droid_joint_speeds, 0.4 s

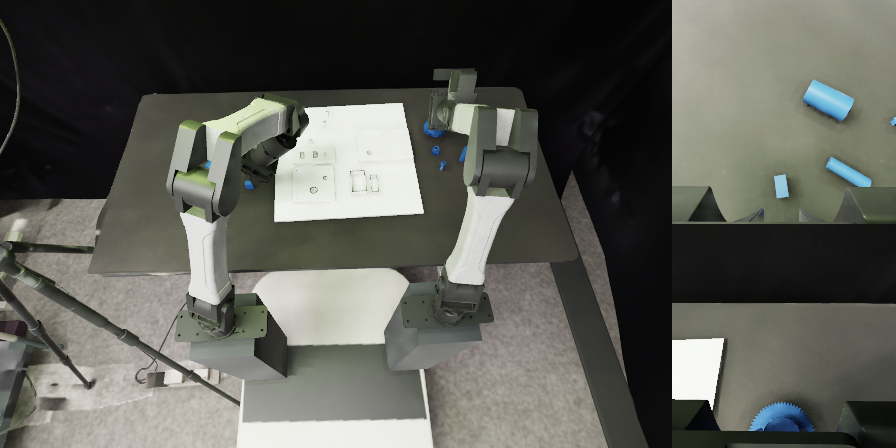R joints -9 117 75 2 -5 -4, 514 -317 43, 76 -3 -65, -5 -100 0, 30. L joints -25 118 89 -73 -42 -111, 356 178 57, 13 67 -73, 99 -16 3, 30. Camera -192 2 830, 46 -2 -89, -6 -100 -1

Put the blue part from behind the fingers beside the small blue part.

[-0.02, 0.06, -0.08, 0.15, -0.03, -0.02, 0.77, 0.00, 0.00, 0.00, 0.00, 0.00, 0.00, 0.57]
